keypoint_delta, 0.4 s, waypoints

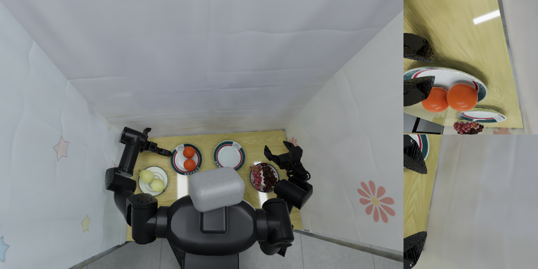R 393 1129 313, -19 57 80, 97 -1 23, 92. L -173 1345 292, 78 59 -19, 57 -81 -14, 23. Camera 1373, 1 95 30, 100 -1 0

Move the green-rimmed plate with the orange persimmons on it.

L520506495497504499502497498
